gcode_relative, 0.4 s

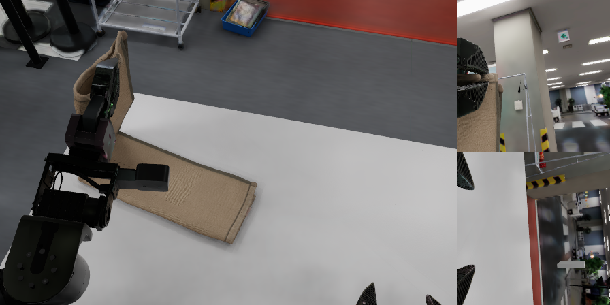R 418 -192 110, 96 8 -28, 6 -100 -7, 93. L 567 365 366, 97 15 17, 15 17 -97, 10. Camera 134 49 831, 55 15 -82, 26 -97 0

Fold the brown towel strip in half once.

T2 G91 G1 X-7.1 Y-39.1 Z-28.6 A3.5 B-0.7 C0.1 S0.0
